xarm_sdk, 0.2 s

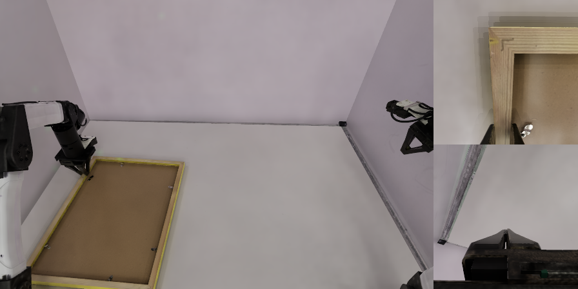R 327 -470 257, 28 17 -95, -50 87 1, 0. L 441 449 30, 0 0 -100, -7 -100 0, 15. Camera -168 3 688, 76 0 -65, 1 -100 1
right.set_servo_cartesian([326.8, -470.2, 256.8, 179.4, 18.9, -150.2])
right.set_gripper_position(0)
left.set_servo_cartesian([441.4, 449.0, 30.4, -180.0, -0.2, -3.8])
left.set_gripper_position(140)

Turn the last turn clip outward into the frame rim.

right.set_servo_cartesian([326.8, -470.2, 256.7, 179.4, 18.9, -150.2])
left.set_servo_cartesian([437.6, 452.1, 24.5, -179.9, 0.9, -3.3])
left.set_gripper_position(84)
